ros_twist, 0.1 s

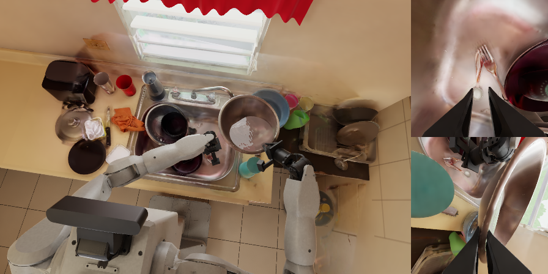R 467 -424 369, 52 50 -70, 55 43 72, 9. L 481 -190 91, 0 -5 -100, -41 91 -4, 27. Camera 198 -197 1304, 28 4 -96, 14 -99 0

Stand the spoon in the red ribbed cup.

right_twist: {linear: {x: 0.000, y: 0.000, z: 0.000}, angular: {x: 0.00, y: 0.00, z: 0.00}}
right_gripper: {position: 0.000}
left_twist: {linear: {x: -0.008, y: -0.005, z: -0.034}, angular: {x: 0.11, y: 0.00, z: 0.00}}
left_gripper: {position: 0.029}
